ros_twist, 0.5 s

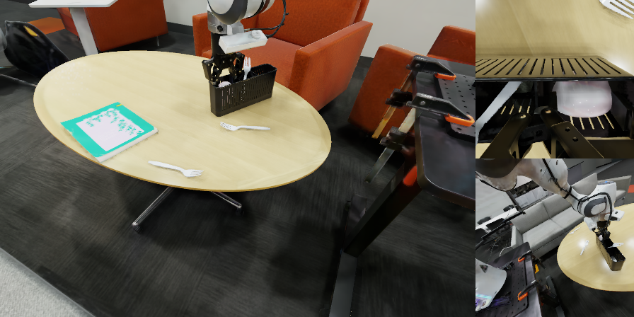R 705 -9 89, 0 0 -100, 46 89 0, 59. Camera 359 611 454, 30 -65 -70, -89 -45 3

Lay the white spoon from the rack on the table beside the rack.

twist: {linear: {x: -0.006, y: -0.003, z: 0.080}, angular: {x: 0.00, y: 0.00, z: 0.00}}
gripper: {position: 0.050}
